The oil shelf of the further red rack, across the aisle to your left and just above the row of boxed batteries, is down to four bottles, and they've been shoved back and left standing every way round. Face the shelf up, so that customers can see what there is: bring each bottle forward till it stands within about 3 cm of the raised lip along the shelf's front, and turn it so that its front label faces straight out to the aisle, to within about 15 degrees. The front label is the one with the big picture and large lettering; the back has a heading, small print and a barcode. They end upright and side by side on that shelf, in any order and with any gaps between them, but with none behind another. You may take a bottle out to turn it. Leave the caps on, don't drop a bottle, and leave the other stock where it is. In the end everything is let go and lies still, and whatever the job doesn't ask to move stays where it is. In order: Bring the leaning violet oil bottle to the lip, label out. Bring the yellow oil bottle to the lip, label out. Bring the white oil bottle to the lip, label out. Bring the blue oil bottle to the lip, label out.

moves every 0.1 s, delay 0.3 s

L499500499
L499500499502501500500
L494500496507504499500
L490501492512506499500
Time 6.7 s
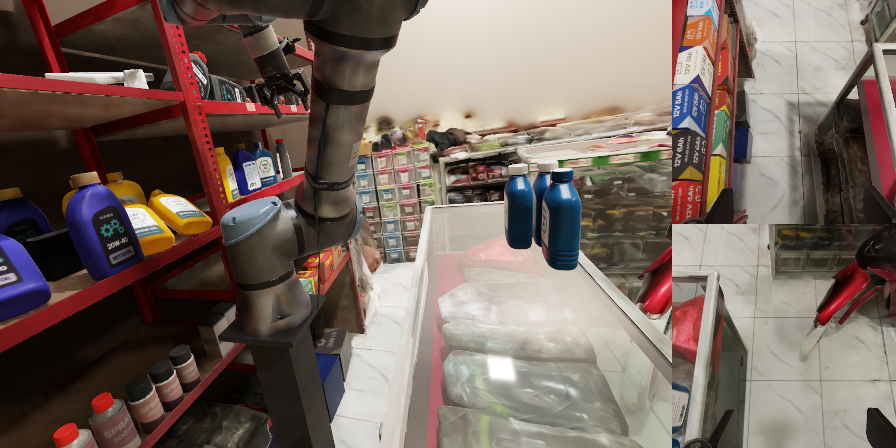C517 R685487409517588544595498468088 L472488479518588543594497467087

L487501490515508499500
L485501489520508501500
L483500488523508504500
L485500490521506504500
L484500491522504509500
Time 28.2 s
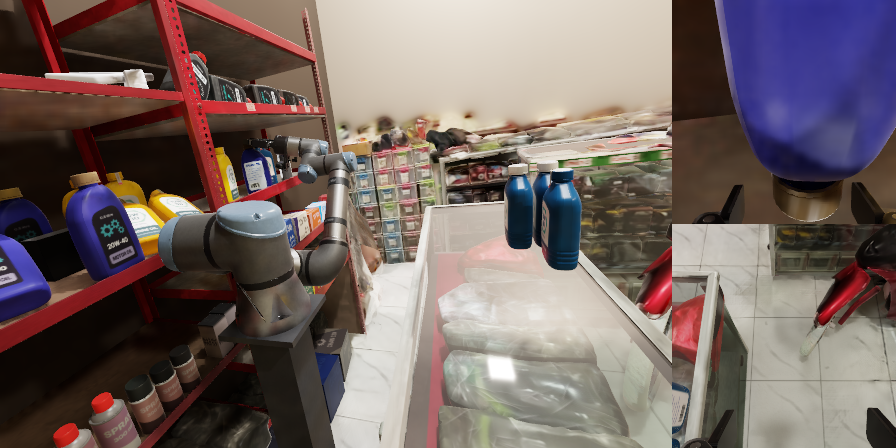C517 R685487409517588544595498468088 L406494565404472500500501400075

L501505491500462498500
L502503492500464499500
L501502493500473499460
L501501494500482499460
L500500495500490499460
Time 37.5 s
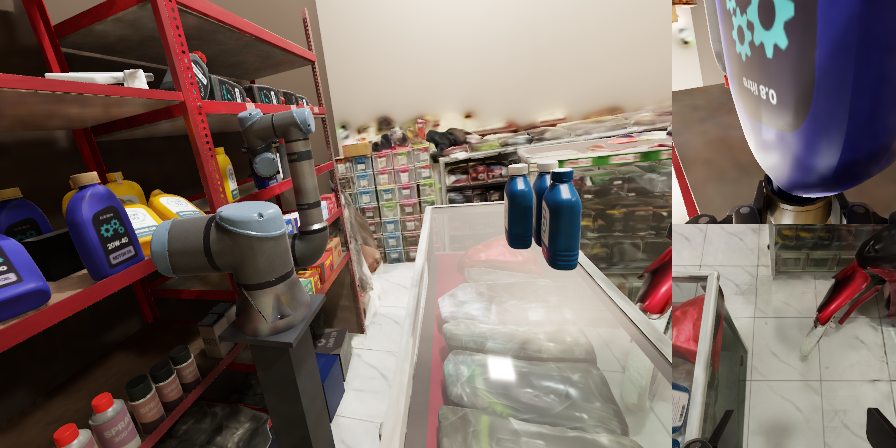C517 R685487409517588544595498468088 L422497560475474593404500474044

L500500500500500500532
L500500500500500500532
L500500499500500500532
L500499499499500500527
L500497499499500500513
L502491491
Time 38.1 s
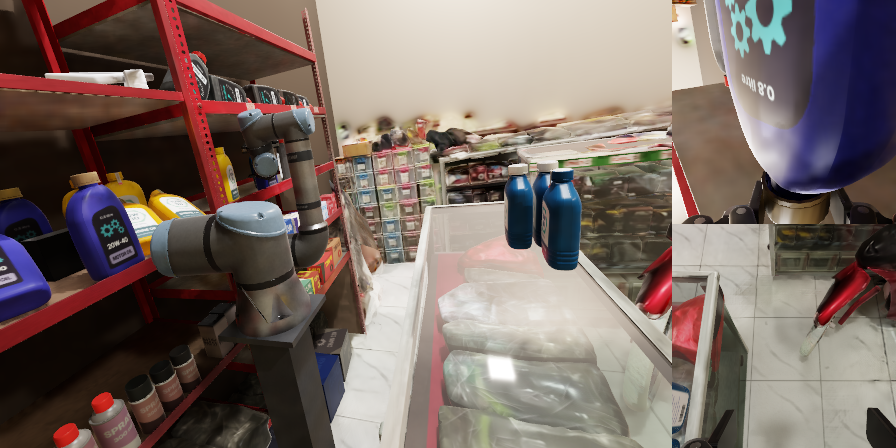C517 R685487409517588544595498468088 L422497560475474593404500474062

L504485484
L504478473500497500500
L503474464500495500500
L494470459500487500500
L485469457500479500500
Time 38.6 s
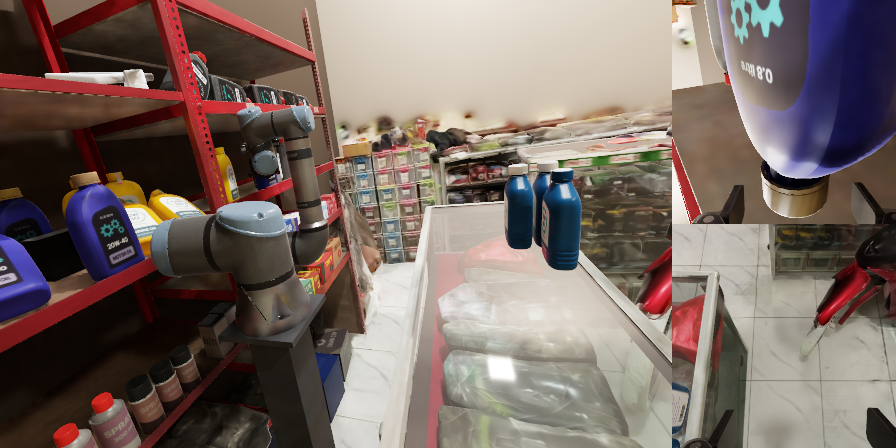C517 R685487409517588544595498468088 L422494558474474593404500473075

L480478463500477500500
L479488468500477500500
L481497475500480500500
L483503479500483500500
L484507481500484500500
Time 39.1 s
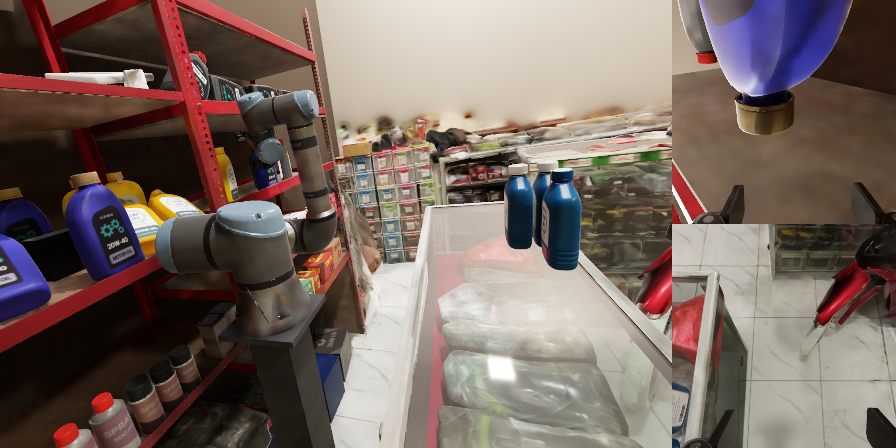C517 R685487409517588544595498468088 L420487547461474588408500460075

L485510483499484500500
L485512483499484500500
L487511486499487500500
L487511486500487500500
L488510487500488500500
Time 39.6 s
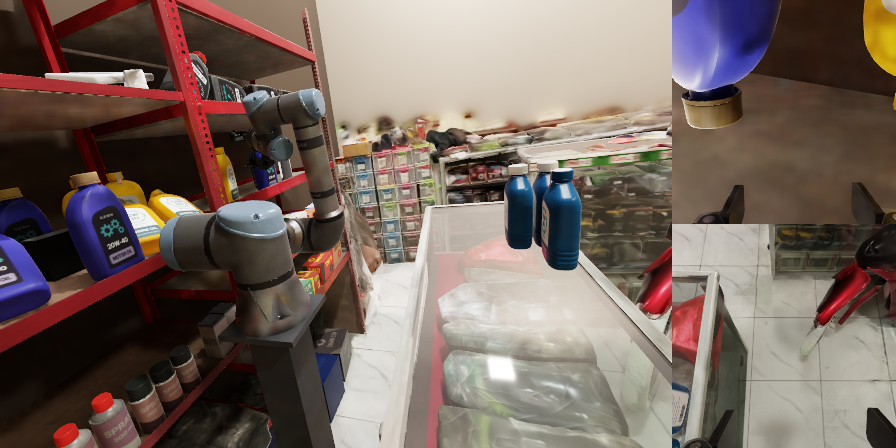C517 R685487409517588544595498468088 L414487540444474578419500442075

L488510487500488500500
L489510488500488500500
L489509488500489500500
L490509489500490500500
L492507492499492500500
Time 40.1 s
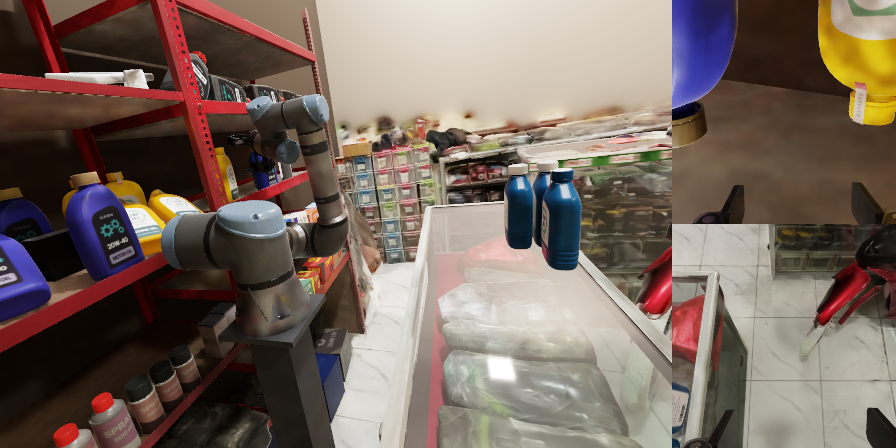C517 R685487409517588544595498468088 L410490536435474571426500432075

L493506493499493500500
L493506494499493500500
L494505495500494500500
L494505495500494500500
L494505495500495500500
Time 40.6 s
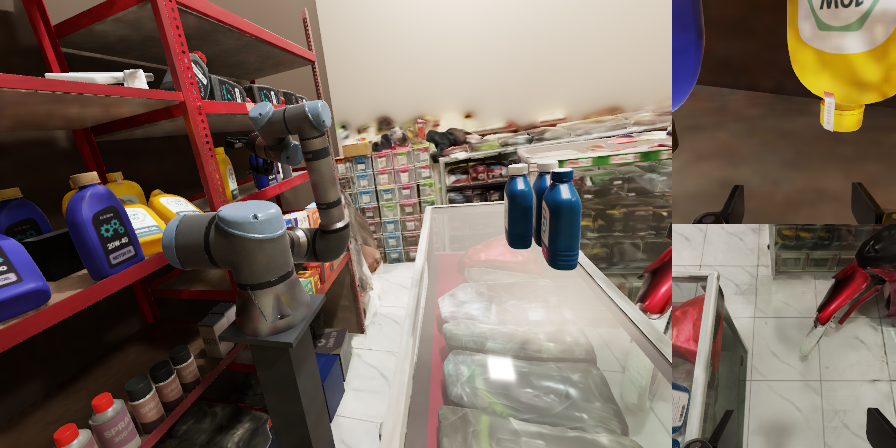C517 R685487409517588544595498468088 L407492533428474564434500425075

L494505496500495500500
L495505496500495500500
L495504497499496500500
L496504497499496500500
L496503497499497500500
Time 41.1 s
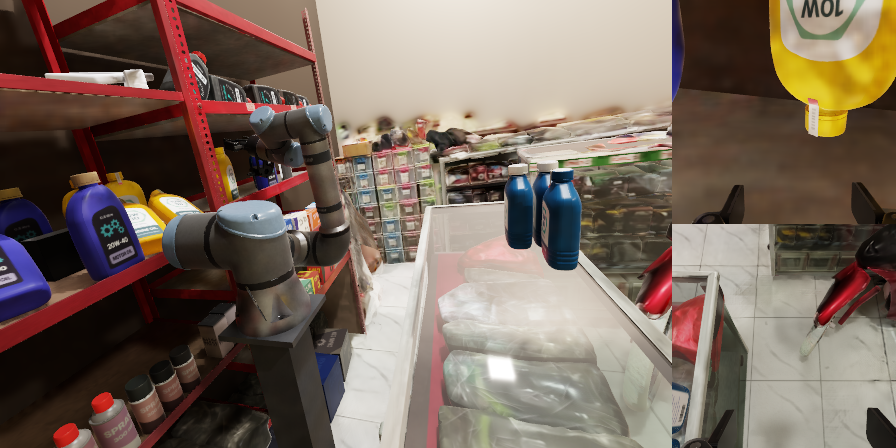C517 R685487409517588544595498468088 L405493531424474559438501421075

L496503497500497500500
L497503498
L497503498500497500500
L497503498
L496503498499497500500
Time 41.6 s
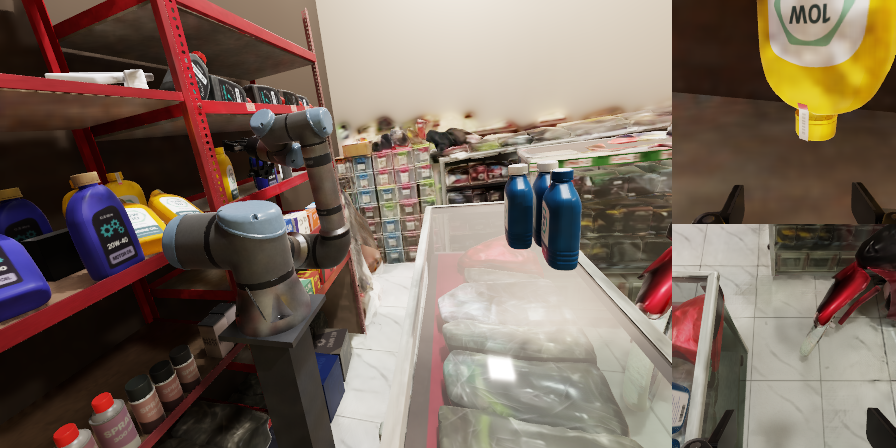C517 R685487409517588544595498468088 L404494530422474557441500419075

L496503498
L496503498500497500500
L497503498
L497503498500497500500
L497503498
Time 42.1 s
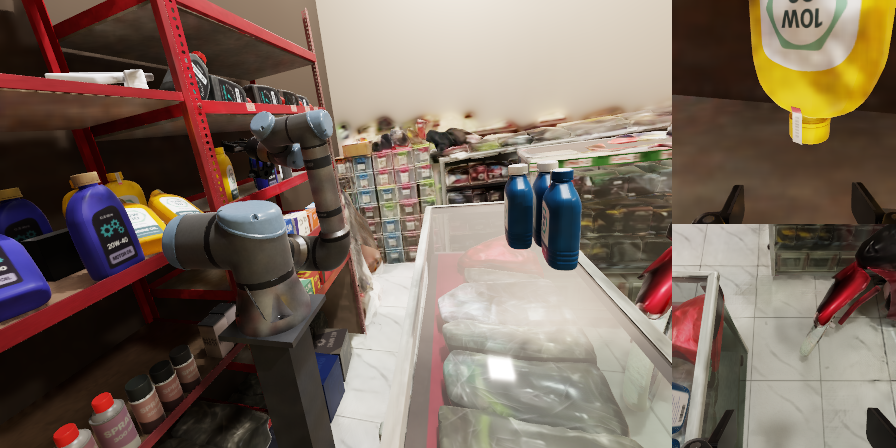C517 R685487409517588544595498468088 L403495530420474555443500418075

L498502498
L498502499
hold
hold
hold
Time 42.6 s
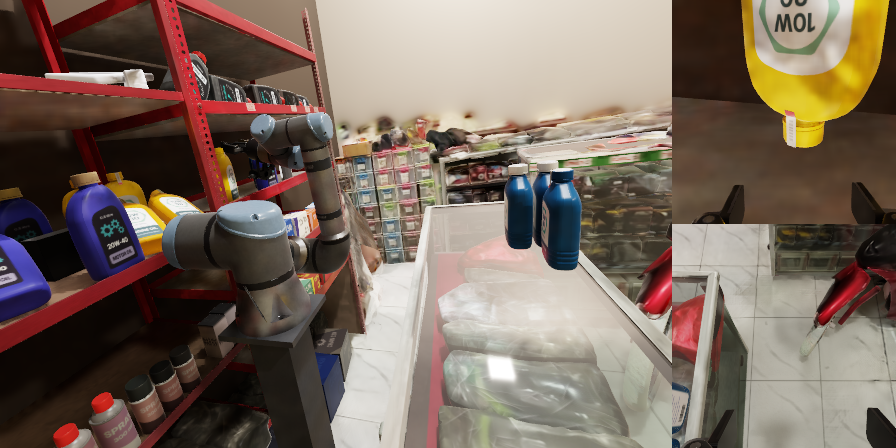C517 R685487409517588544595498468088 L402495529419474553445501416075

L500501498
L500502497500498500500
L497501497
L495501498
L490501503
L486500506
L483500510
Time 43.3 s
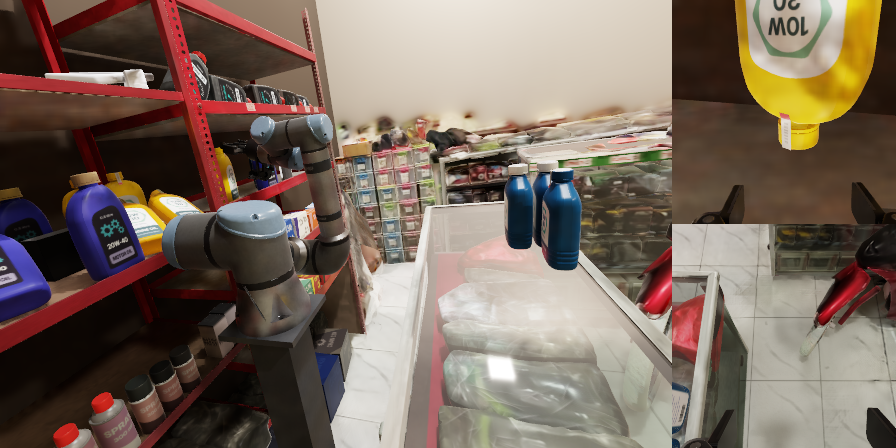C517 R685487409517588544595498468088 L402496528418474552446501416075

L481499512500499500500
L480499513
L480499513
L481499512
L482499511
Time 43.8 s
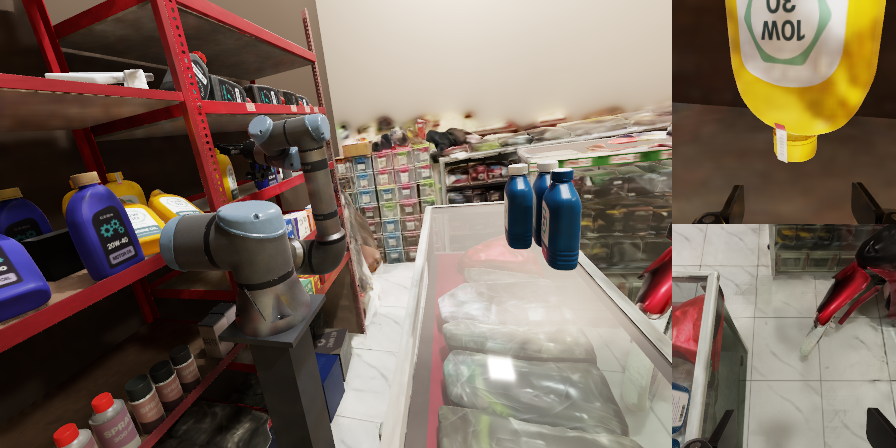C517 R685487409517588544595498468088 L397496530418474551447501415075

L484498510
L487498508
L488498508
L489498507
L490499507
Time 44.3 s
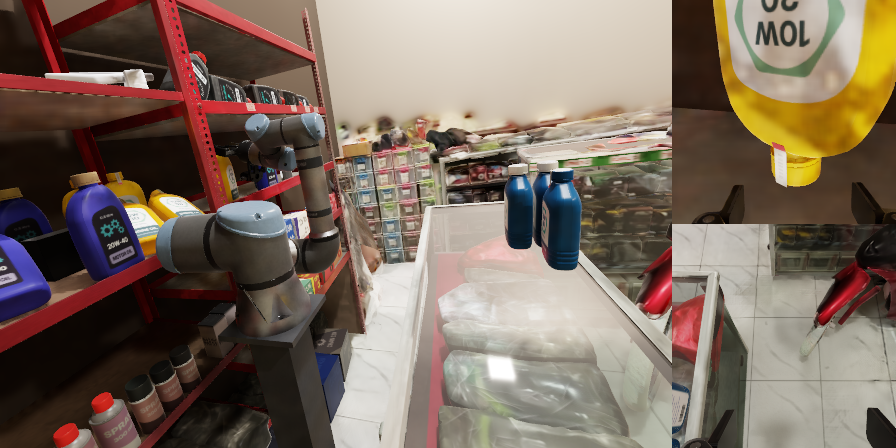C517 R685487409517588544595498468088 L391496534418474550448501415075

L490499506
L491499506
L492498505500499500500
L493498505
L494498505
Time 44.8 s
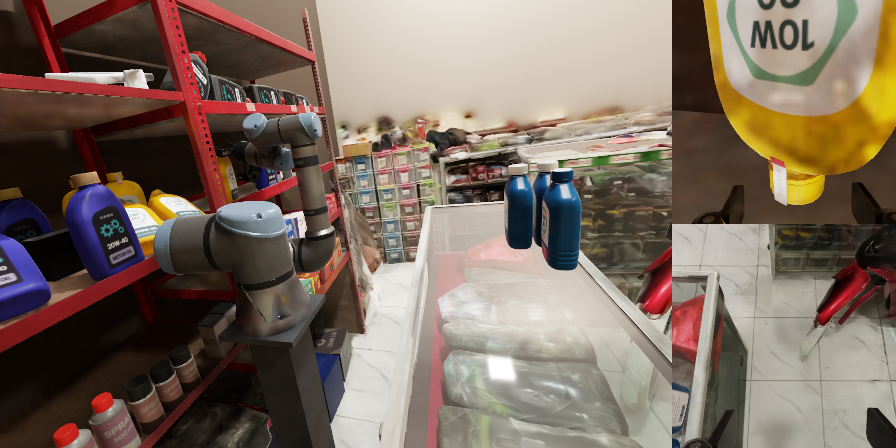C517 R685487409517588544595498468088 L388496536417474550448501415075

L495498504
L496498503500500500460
L497499502500500500460
L498499501500500500460
L499499501
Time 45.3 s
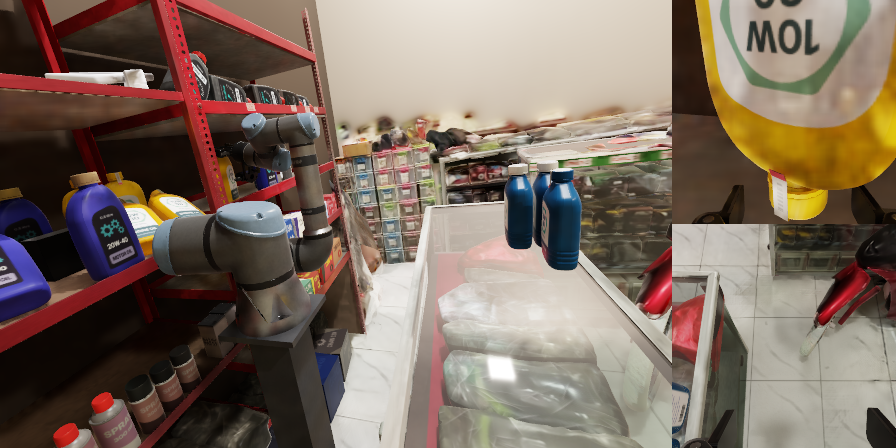C517 R685487409517588544595498468088 L386496537417474550449500414075

L499498501500500500460
L499498501500501500460
L500496501500501500462
L500495500500501500462
L500491500501500500462
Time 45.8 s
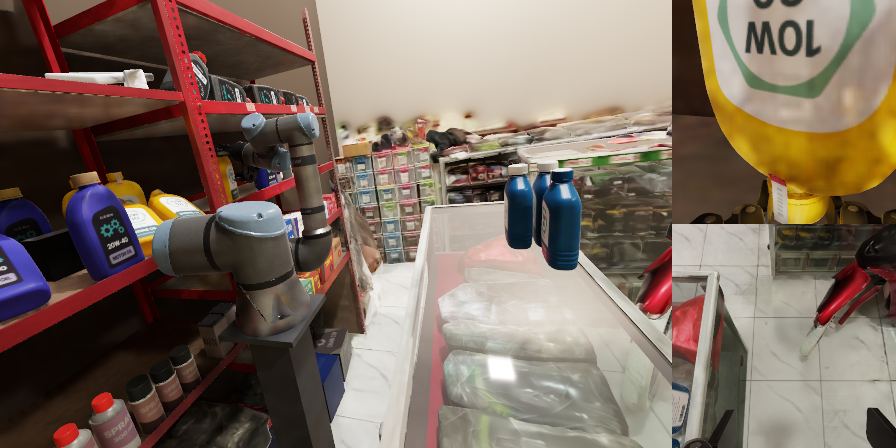C517 R685487409517588544595498468088 L386496537417475549449500414038

L500488500
L500489500
L500491500
L500494500
L500497499
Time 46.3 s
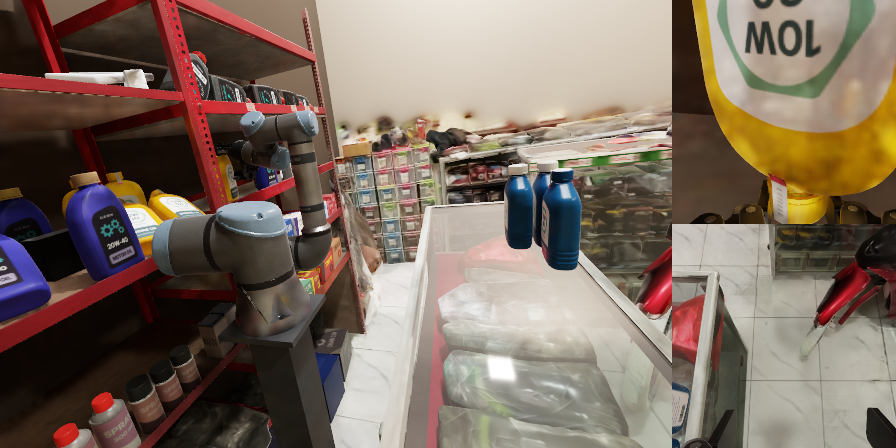C517 R685487409517588544595498468088 L385494538417474550448500414038

L500498499
hold
hold
hold
hold
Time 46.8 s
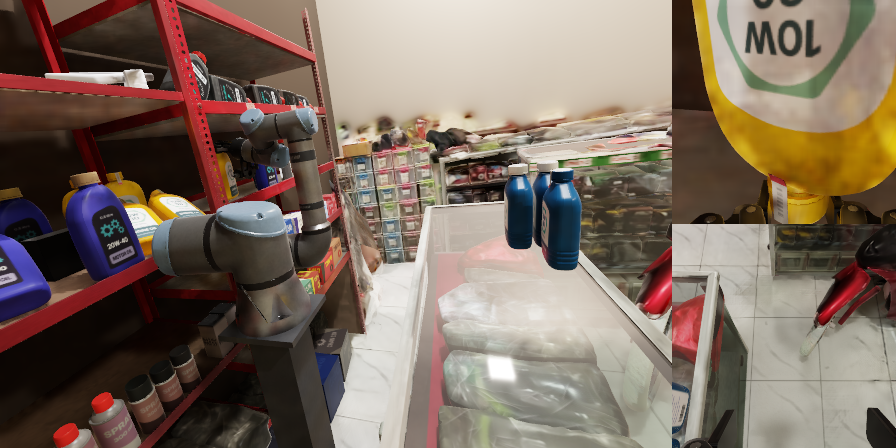C517 R685487409517588544595498468088 L385493537417474549449501414038

hold
L506500497500503500490
L511501495499506500490
L516501492499508500490
L519500490499510501490
L521500489500511501490
L522500488500511500490
L518500490500509500490
L519501490500509500490
L519501491500509500490
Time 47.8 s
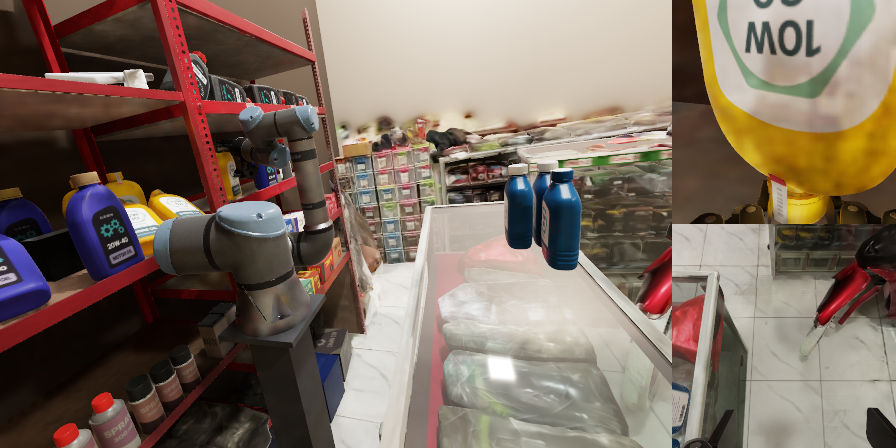C517 R685487409517588544595498468088 L390493535422474557441500419038

L520501490500510500490
L521501490500510500490
L520501490500510500490
L519501490500510500490
L518501491500509500490
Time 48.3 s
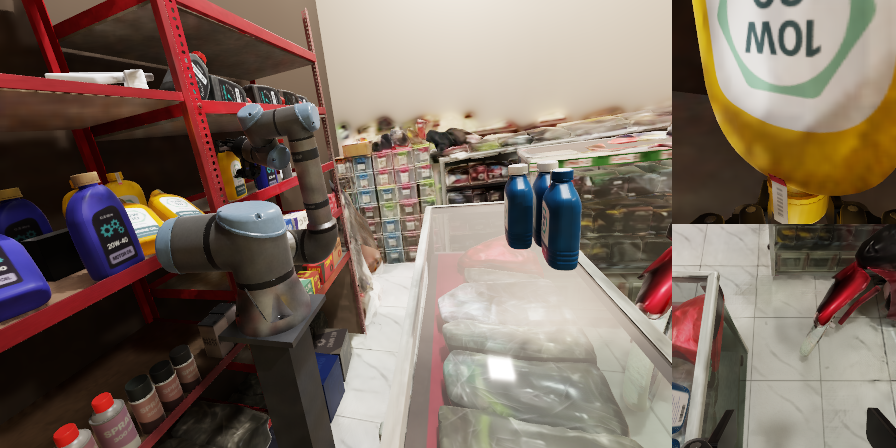C517 R685487409517588544595498468088 L396493531428474564433501425038

L514501493499507500490
L513501495499507500490
L512502496499506500490
L512503497500506500490
L511503497500505500490
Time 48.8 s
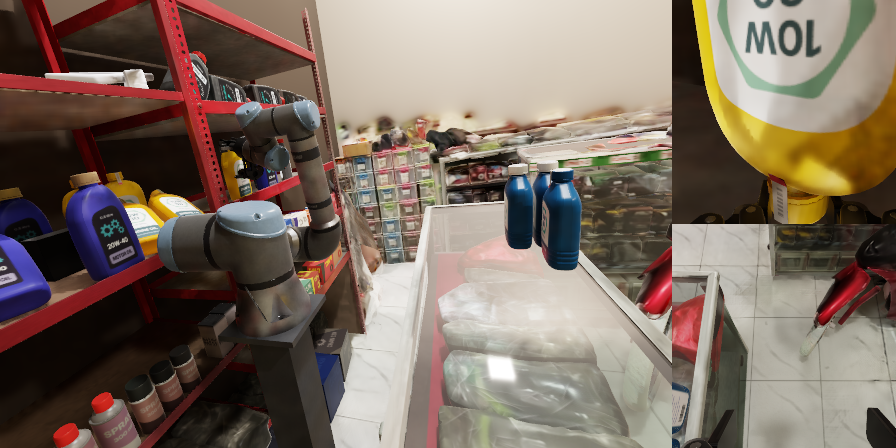C517 R685487409517588544595498468088 L401493529434474570427501432038

L511503497500505500490
L510503497500504500490
L509503498500504500490
L508503498500504500490
L507503499500503500490
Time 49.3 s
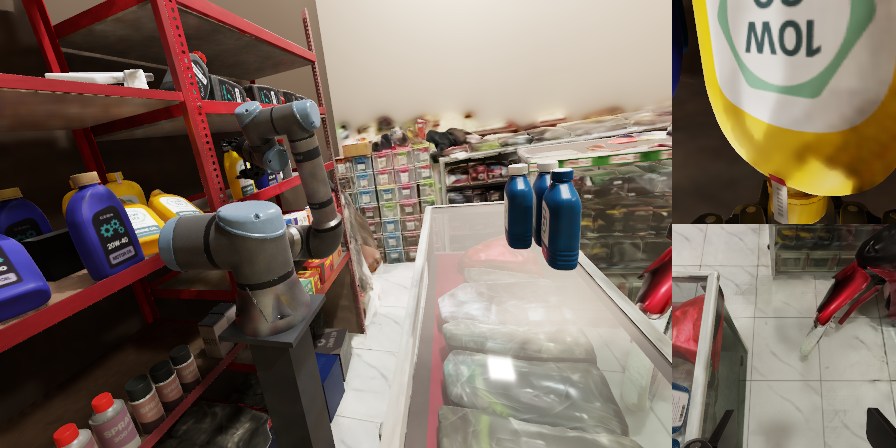C517 R685487409517588544595498468088 L405494528438474574423501436038

L507503499500503500490
L506502499
L506503499499502500490
L505503499499502501490
L505503500
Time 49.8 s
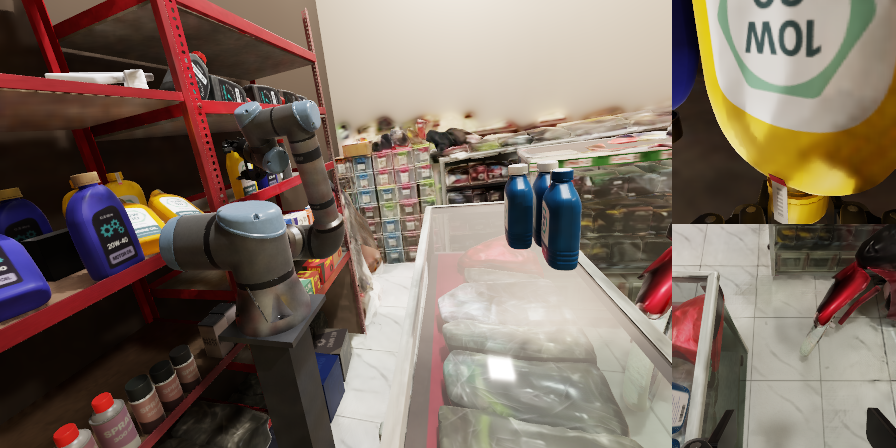C517 R685487409517588544595498468088 L407494527440474576421501438038

L505502500500502500490
L504502500
L503503500
L502504500
L502505501
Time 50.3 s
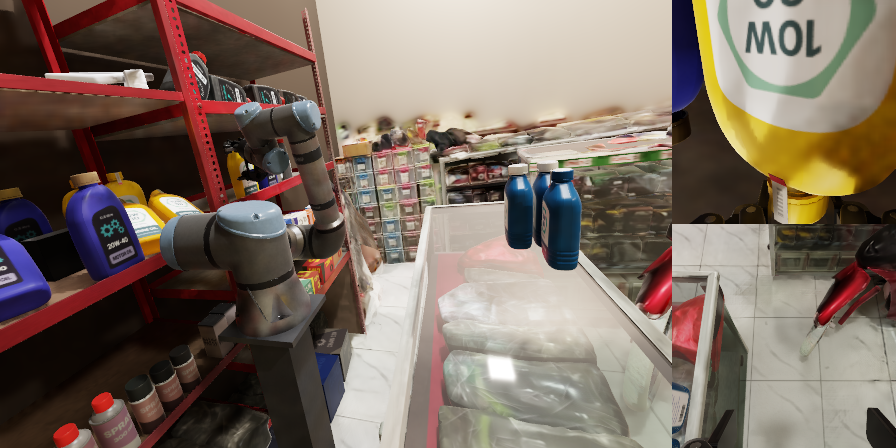C517 R685487409517588544595498468088 L408495526442474577420501440038

L501505501
L501505501
L501505501
L501505501
L501504501
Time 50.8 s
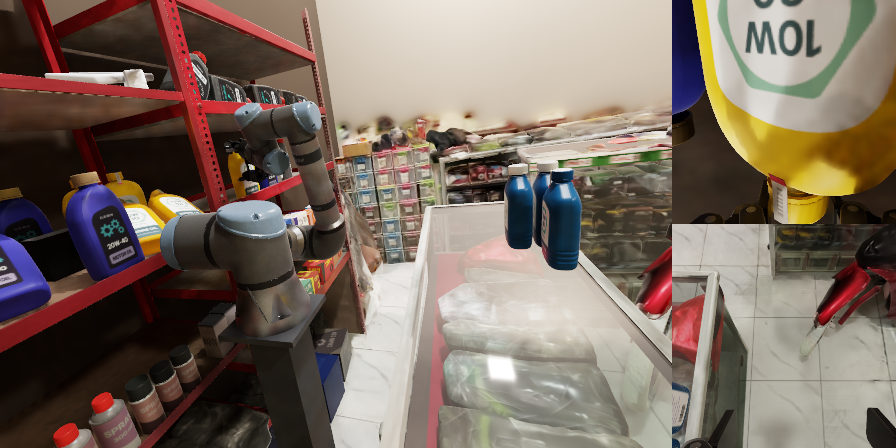C517 R685487409517588544595498468088 L409495526442474577420501440038

L500503501
L500502501
L500502501
hold
hold
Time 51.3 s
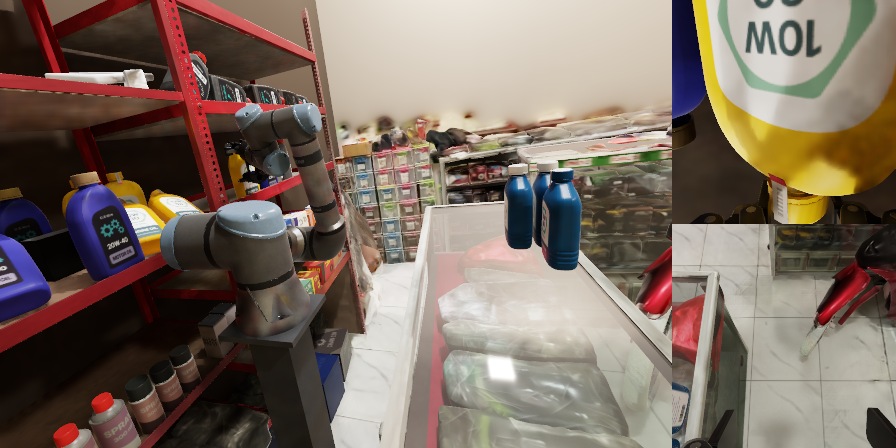C517 R685487409517588544595498468088 L409496527442474577420501440038

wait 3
L500500500499500501537
L500500500499500501537
L500501499499500501537
L500501499499500500537
L510489486500500500533
L520478473500500500519
L531467463
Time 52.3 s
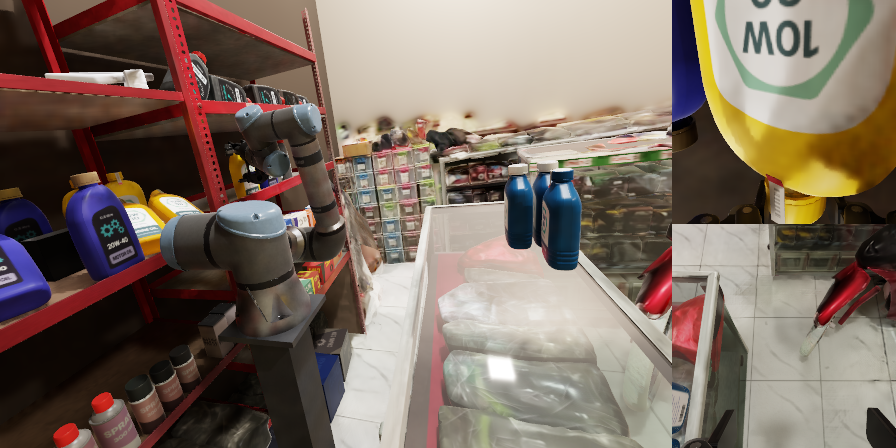C517 R685487409517588544595498468088 L409497527442474578420500440056

L538461457
L537469467
L534479479500501500500
L527488490
L522494501
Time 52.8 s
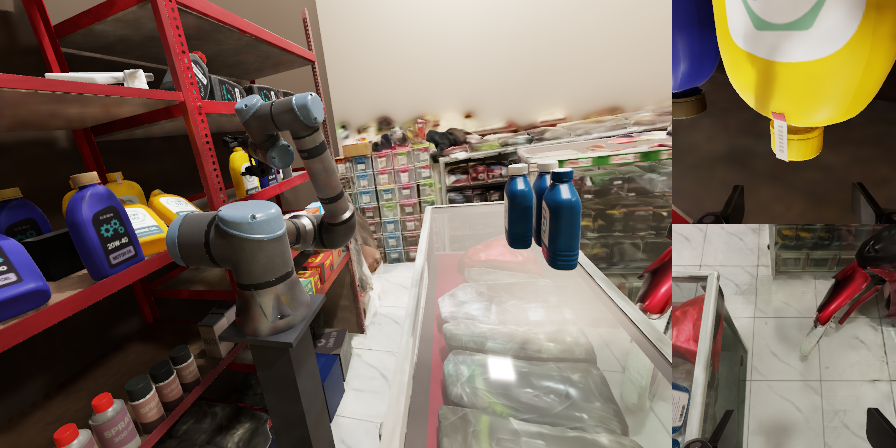C517 R685487409517588544595498468088 L417489518442474578420500440075

L517497509501502499500
L515499514
L514501519
L514502521
L514502522500502500500
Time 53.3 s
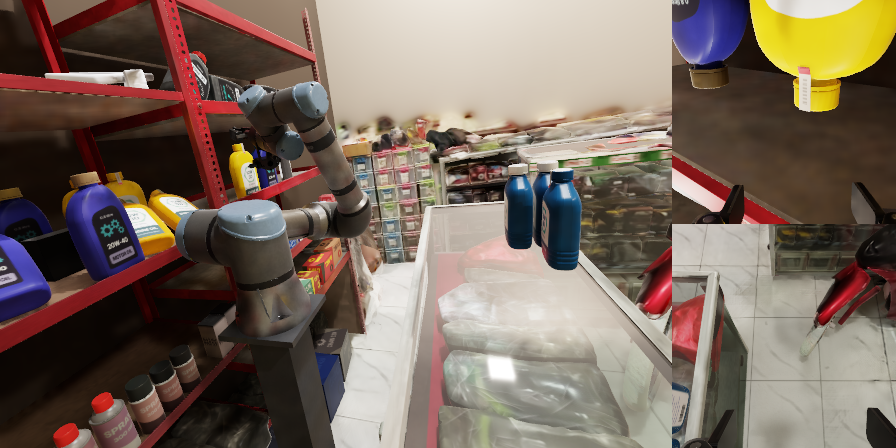C517 R685487409517588544595498468088 L424486517443474578419500441075

L512502519
L511502520
L510502520
L510502522
L509502522500501500500
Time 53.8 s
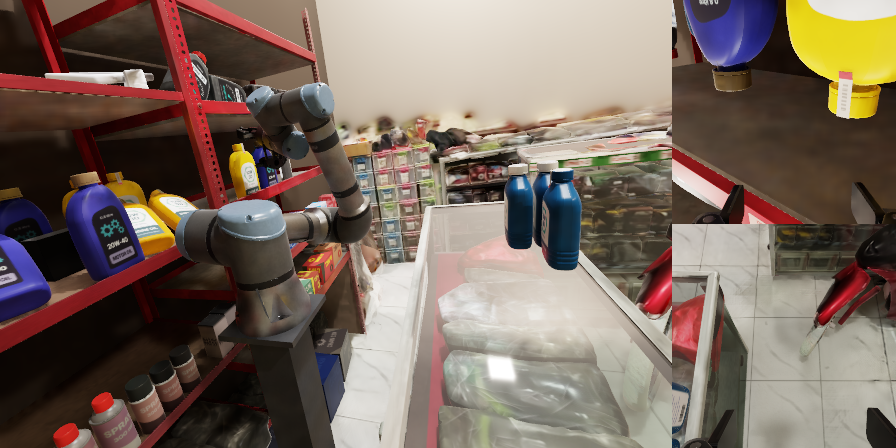C517 R685487409517588544595498468088 L427487523444474579418500443075

L509502523
L509502523500502500500
L510502523
L510502523
L508502519
